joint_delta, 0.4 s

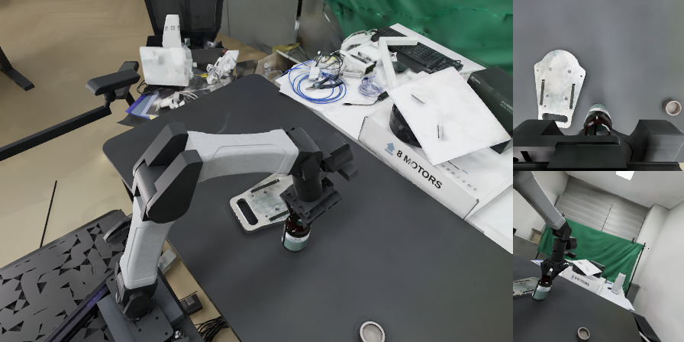R joints -12 113 92 -53 -3 -9, 390 -80 153, 28 0 -96, -5 -100 -2, 45. Camera 28 -381 862, 40 51 -76, 79 -62 0

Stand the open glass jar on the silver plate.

R571548596479506506455
